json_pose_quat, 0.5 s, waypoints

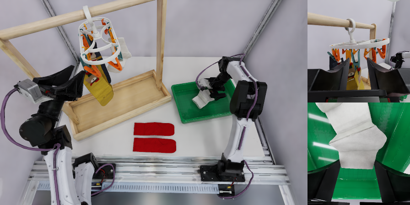R 438 -323 45, -5 29 -96, 96 27 3, 79. L 229 269 469, 74 -40 53, -48 -88 0, 39. Camera -121 8 864, 51 2 -86, 2 -100 -1
{"right": {"position": [0.438, -0.323, 0.045], "rotation": [0.107, -0.594, -0.791, -0.102], "gripper": 0.079}, "left": {"position": [0.229, 0.269, 0.469], "rotation": [0.216, 0.469, -0.117, 0.849], "gripper": 0.039}}

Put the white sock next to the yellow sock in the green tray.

{"right": {"position": [0.428, -0.329, 0.030], "rotation": [0.129, -0.590, -0.792, -0.087], "gripper": 0.073}, "left": {"position": [0.229, 0.268, 0.469], "rotation": [0.219, 0.467, -0.117, 0.849]}}
